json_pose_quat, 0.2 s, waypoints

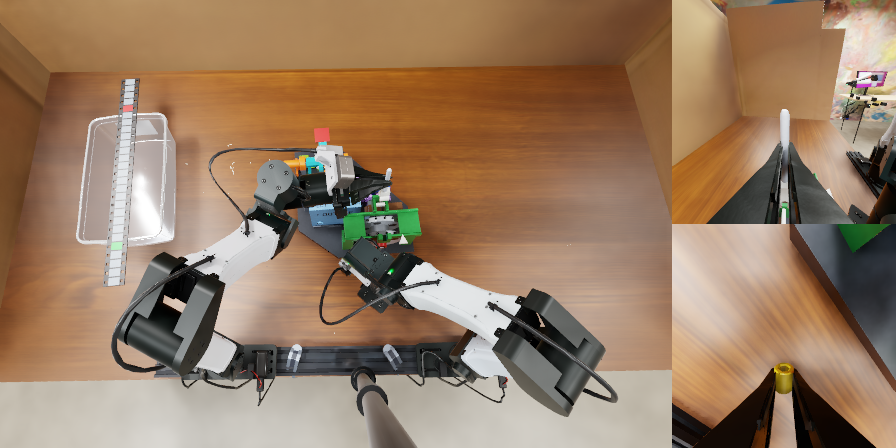R 155 -70 16, 7 8 -99, 77 -63 1, 18. L 305 -64 276, 9 -99 9, -100 -9 1, 7. Camera 29 18 894, 30 0 -95, -1 -100 -1
{"right": {"position": [0.155, -0.070, 0.016], "rotation": [0.021, -0.902, -0.428, -0.051], "gripper": 0.018}, "left": {"position": [0.305, -0.064, 0.276], "rotation": [0.502, 0.500, -0.451, 0.542], "gripper": 0.007}}

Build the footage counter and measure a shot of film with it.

{"right": {"position": [0.155, -0.069, 0.017], "gripper": 0.015}, "left": {"rotation": [0.501, 0.501, -0.451, 0.542], "gripper": 0.000}}
